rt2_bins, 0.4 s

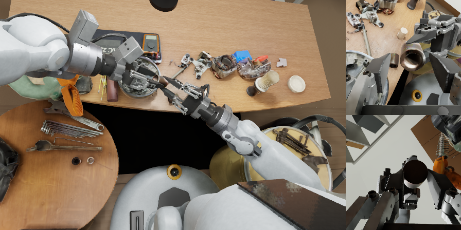R 390 102 154, 53 84 9, -51 41 -76, 30. L 393 124 164, 2 -85 -53, -84 -30 45, 54. Camera 149 201 705, 25 -21 -95, -5 -98 20

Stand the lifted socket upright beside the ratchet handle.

0 128 128 128 128 128 128 208 127 128 128 127 127 128 207
